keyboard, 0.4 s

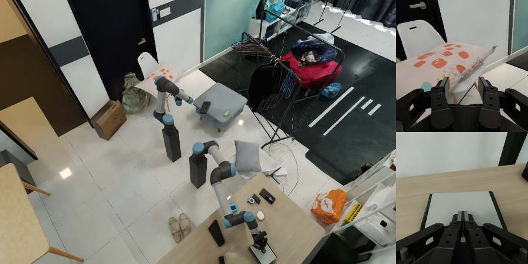R 493 1907 308, 39 54 -74, -88 0 -47, 1. L -289 2029 2154, -22 25 94, 97 17 18, 43. Camera 2728, 0 80 60, 100 0 0

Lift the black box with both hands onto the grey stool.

R> f4 x1 L> x1
